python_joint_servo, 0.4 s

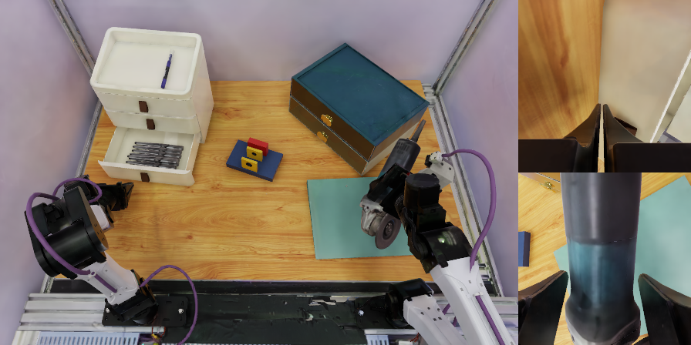R joints 12 38 36 -30 14 36, 249 -275 186, 84 -7 -53, -32 -87 -38, 71. L joints 32 95 26 28 19 -70, 343 413 33, 78 9 -62, 62 -1 78, 0. Camera -158 15 971, 50 2 -86, 1 -100 -1
right.servo_j([0.210, 0.671, 0.620, -0.532, 0.243, 0.631])
right.gripper.move(0.071)
left.servo_j([0.551, 1.650, 0.456, 0.487, 0.335, -1.213])
left.gripper.move(0.000)

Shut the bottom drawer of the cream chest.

right.servo_j([0.140, 0.681, 0.709, -0.530, 0.034, 0.278])
right.gripper.move(0.030)
left.servo_j([0.417, 1.813, 0.627, 0.604, 0.272, -1.297])
